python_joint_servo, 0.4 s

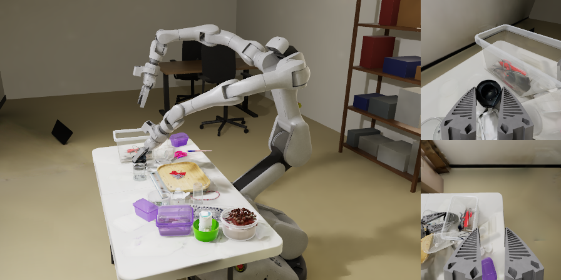R joints 63 -60 -144 -66 104 -65 11, 592 -521 278, 35 0 -94, 0 -100 1, 71. L joints -9 -10 119 -40 -105 22 0, 664 -238 63, 44 -51 -74, -75 -66 0, 74. Camera 958 1691 856, -32 -88 -34, -94 34 0
right.servo_j([1.107, -1.047, -2.514, -1.150, 1.815, -1.133, 0.190])
right.gripper.move(0.071)
left.servo_j([-0.166, -0.175, 2.071, -0.692, -1.829, 0.385, 0.000])
left.gripper.move(0.074)

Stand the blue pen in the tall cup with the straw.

right.gripper.move(0.072)
left.gripper.move(0.089)
